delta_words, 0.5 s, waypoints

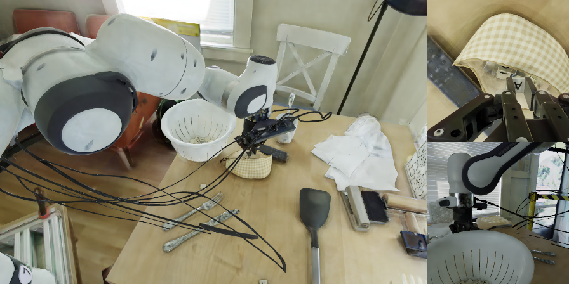R 122 619 586, 0 100 0, -92 1 -40, 17. Camera 688, -2 70 72, 100 2 0

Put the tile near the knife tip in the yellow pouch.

R down 14 away 9 ccw 1 close 17
